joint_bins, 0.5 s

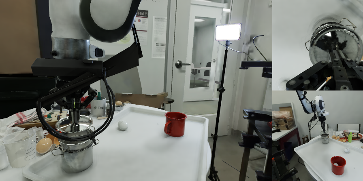R joints 1 45 14 -97 -27 142 88, 675 147 154, 10 -7 -99, 83 56 4, 3. Camera 345 485 323, 38 -90 -20, -92 -39 1

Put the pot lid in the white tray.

96 108 136 88 126 146 71 0
